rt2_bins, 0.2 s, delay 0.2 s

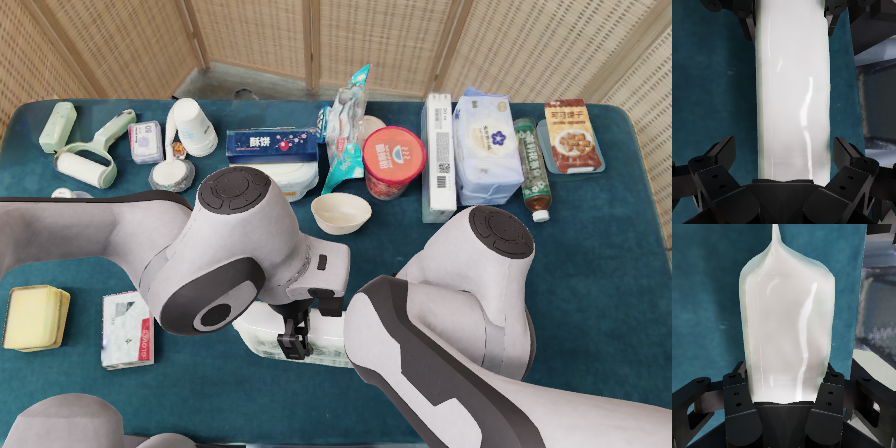R 257 -61 136, -22 24 -95, -98 -3 21, 49. L 263 47 142, -21 -23 -95, -98 1 22, 85. Camera 156 10 852, 36 2 -93, 13 -99 2

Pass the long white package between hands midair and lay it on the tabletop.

0 128 128 128 128 128 128 227 131 131 139 128 128 128 0
